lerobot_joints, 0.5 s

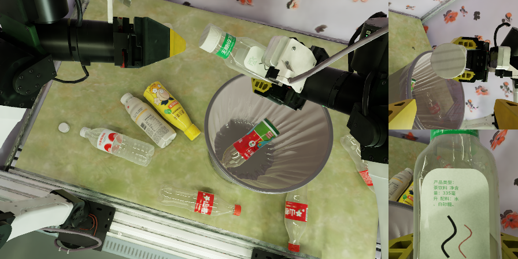R joints 19 98 112 -54 -36 -55, 382 -68 366, 38 76 -52, 90 -18 40, 47. L joints -14 85 101 -40 53 -40, 339 87 429, 35 -90 -26, -38 -39 84, 67. Camera 135 0 773, 24 6 -97, 26 -97 1
{"right_j1.pos": 19.3, "right_j2.pos": 98.0, "right_j3.pos": 112.2, "right_j4.pos": -54.3, "right_j5.pos": -36.1, "right_j6.pos": -54.8, "right_grip.pos": 50, "left_j1.pos": -14.4, "left_j2.pos": 85.4, "left_j3.pos": 100.5, "left_j4.pos": -40.1, "left_j5.pos": 52.6, "left_j6.pos": -39.8, "left_grip.pos": 72}

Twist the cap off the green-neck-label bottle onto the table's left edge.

{"right_j1.pos": 15.8, "right_j2.pos": 95.3, "right_j3.pos": 113.3, "right_j4.pos": -64.7, "right_j5.pos": -41.5, "right_j6.pos": -66.9, "right_grip.pos": 26, "left_j1.pos": -17.1, "left_j2.pos": 92.2, "left_j3.pos": 114.9, "left_j4.pos": -57.8, "left_j5.pos": 56.3, "left_j6.pos": -30.2, "left_grip.pos": 72}
